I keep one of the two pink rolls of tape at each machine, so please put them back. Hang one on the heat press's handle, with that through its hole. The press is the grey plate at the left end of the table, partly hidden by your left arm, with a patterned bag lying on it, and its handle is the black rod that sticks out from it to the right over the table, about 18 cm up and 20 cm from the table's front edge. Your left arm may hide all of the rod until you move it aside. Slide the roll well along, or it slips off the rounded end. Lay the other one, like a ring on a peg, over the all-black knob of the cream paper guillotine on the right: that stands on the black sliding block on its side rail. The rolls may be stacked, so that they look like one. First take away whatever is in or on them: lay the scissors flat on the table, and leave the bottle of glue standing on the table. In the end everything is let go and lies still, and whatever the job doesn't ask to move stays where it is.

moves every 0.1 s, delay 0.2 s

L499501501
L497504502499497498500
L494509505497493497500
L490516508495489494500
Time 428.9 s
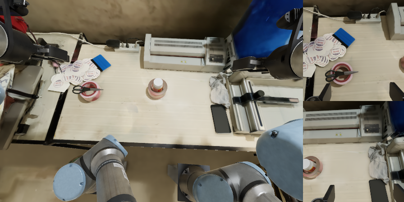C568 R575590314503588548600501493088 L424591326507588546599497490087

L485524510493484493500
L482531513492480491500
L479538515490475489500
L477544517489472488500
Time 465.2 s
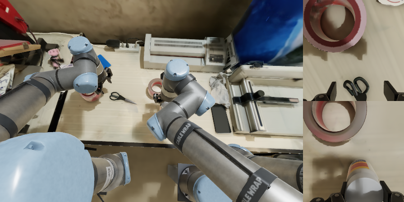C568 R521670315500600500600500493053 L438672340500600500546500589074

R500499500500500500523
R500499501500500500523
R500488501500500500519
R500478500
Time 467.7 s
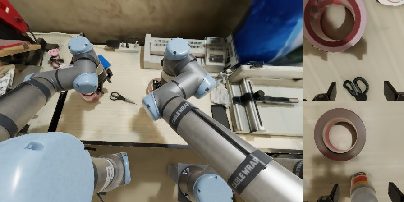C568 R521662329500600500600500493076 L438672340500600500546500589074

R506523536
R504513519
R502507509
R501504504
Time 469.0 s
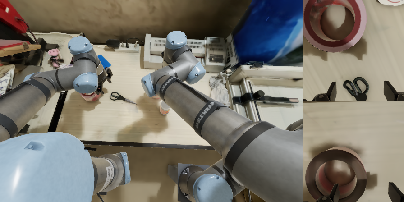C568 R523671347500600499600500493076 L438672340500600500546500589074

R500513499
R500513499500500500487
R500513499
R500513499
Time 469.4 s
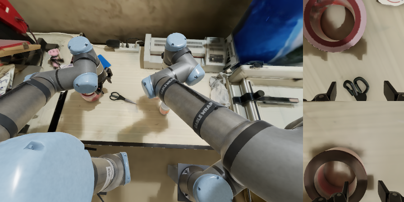C568 R523673347500600500600500493048 L438672340500600500546500589074

R500513499
R500513499
R500512499
R500511499
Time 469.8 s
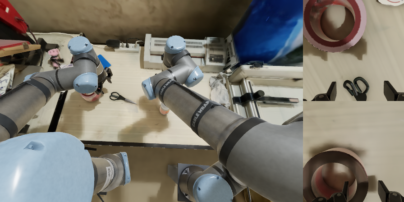C568 R523676347500600500600500493048 L438672340500600500546500589074

R500510499
R500509499
R500508499
R500508499
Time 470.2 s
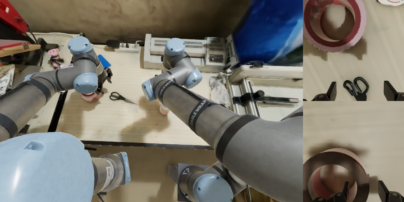C568 R523679347500600500600500493048 L438672340500600500546500589074

R500507499
R500506499
R500506499
R500505499
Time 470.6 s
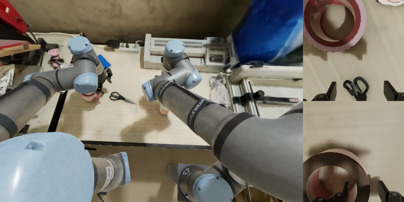C568 R523681347500600500600500493048 L438672340500600500546500589074

R500505499
R500505499
R500505499
R500505499
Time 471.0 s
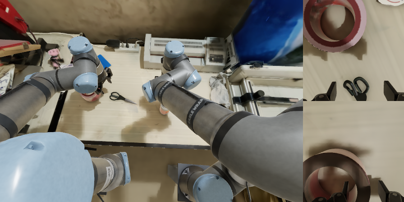C568 R523682347500600500600500493048 L438672340500600500546500589074

R500505499
R500505499
R500505499
R500504499
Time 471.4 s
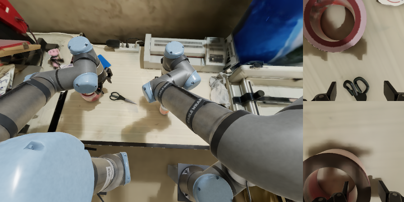C568 R523683347500600500600500493048 L438672340500600500546500589074

R500503499
R500502499
R500501499500501500460
R500500499500501500460
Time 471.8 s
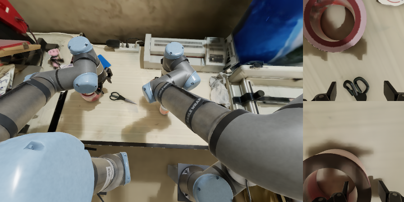C568 R523684346500600500600500493048 L438672340500600500546500589074

R500500499500500500460
R500499500
R500499500500500500467
R500499500500500500476
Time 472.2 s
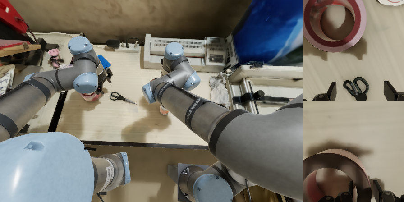C568 R523684346500600500600500492029 L438672340500600500546500589074

R500499500500500500476
R500499500500500500476
R500487500
R501476500
R516462497
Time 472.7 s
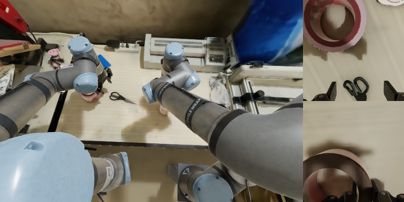C568 R523684346500600500600500492025 L438672340500600500546500589074

R532453493
R549449489
R560448485
R567448483
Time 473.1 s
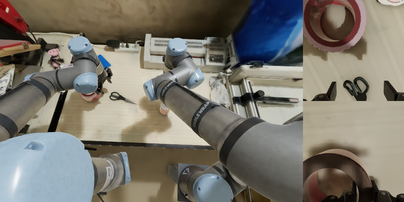C568 R526676345500600500600500492025 L438672340500600500546500589074

R570449481
R572450481
R572450480
R572450481
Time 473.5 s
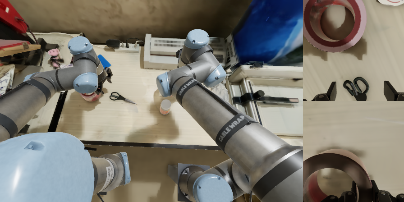C568 R542664341500600500600500492025 L438672340500600500546500589074

R571450481
R565453483
R560457484
R552463487
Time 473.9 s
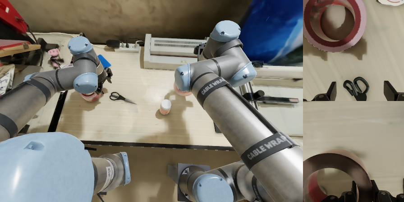C568 R557654337500600500600500492025 L438672340500600500546500589074

R546467488
R533476492
R521484495
R512490498
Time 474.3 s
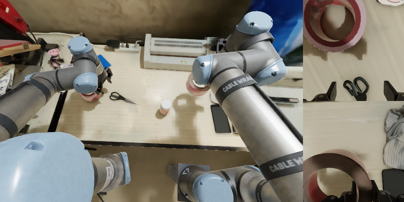C568 R572643332500600500600500492025 L438672340500600500546500589074

R506495499
R503497500
R501498500
hold
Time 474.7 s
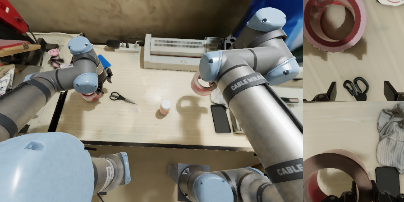C568 R576640331500600500600500492025 L438672340500600500546500589074

hold
hold
hold
hold
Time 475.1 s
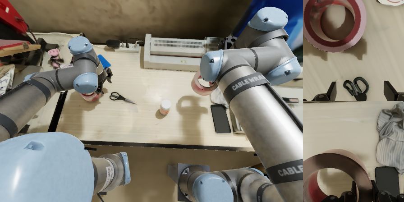C568 R576640331500600500600500492025 L438672340500600500546500589074

R508500501500503500490
R529499502500512500490
R560498500500525500490
R595498496499540500490
R627498486499552500490
R607499486499544500490
R621500474499549500490
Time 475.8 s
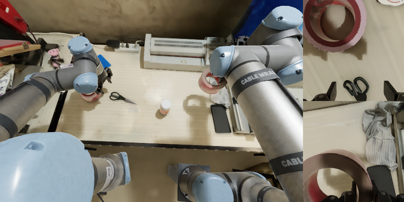C568 R589639331500600500597500474025 L438672340500600500546500589074

R627500462499552500490
R602501467499542500490
R604501458499543500490
R595501456499539500490
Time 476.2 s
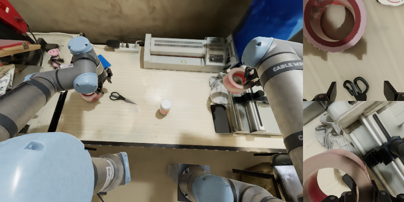C568 R618639326500600500578500438025 L438672340500600500546500589074

R579502460499533500490
R556502469499524500490
R534502480499515500490
R518502489499508500490
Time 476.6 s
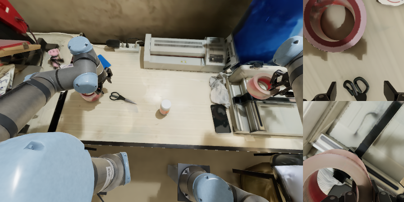C568 R640638316500600499554499416025 L438672340500600500546500589074

R509501494499504500490
R504501497
R502501499
hold
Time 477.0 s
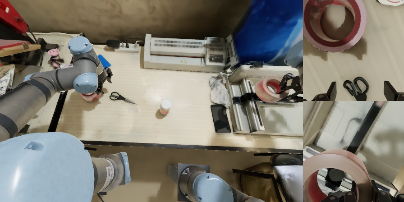C568 R646639312500600499546499411025 L438672340500600500546500589074

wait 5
R499505500501499500490
R499510501
R499515501502499500490
R499518501
